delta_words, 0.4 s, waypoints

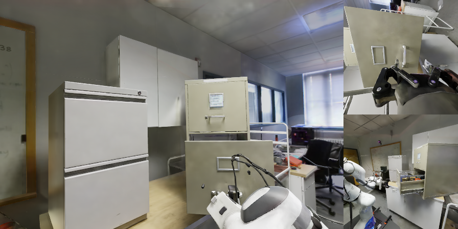R 213 312 611, 21 20 96, -3 98 -20, 88. Camera 526, 0 -3 100, 100 3 0

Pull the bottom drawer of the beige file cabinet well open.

R up 6 near 17 tipaway 1
